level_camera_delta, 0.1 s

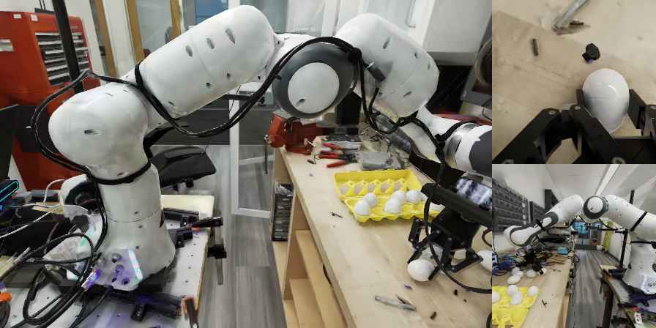R 410 471 433, -45 87 -21, -42 0 91, 44. Camera 497, 1 44 90, 100 -2 0

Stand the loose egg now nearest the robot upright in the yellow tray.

R500489501500500501485
